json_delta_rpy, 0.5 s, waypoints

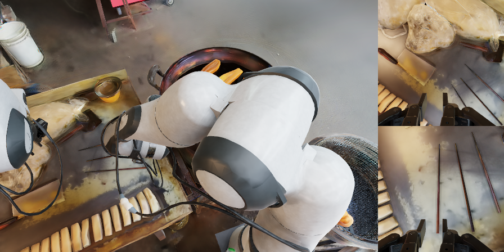R 433 51 132, 9 38 -92, 97 -24 0, 29. L 439 312 350, 24 23 -94, 69 -72 0, 28. Camera -7 -26 965, 51 -17 -84, -32 -95 0

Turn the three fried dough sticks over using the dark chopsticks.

{"right": {"position": {"x": 1.8, "y": 1.0, "z": -2.0}, "rotation": {"roll": -0.1, "pitch": -0.1, "yaw": 0.0}}, "left": {"position": {"x": 0.2, "y": -0.1, "z": -0.2}}}
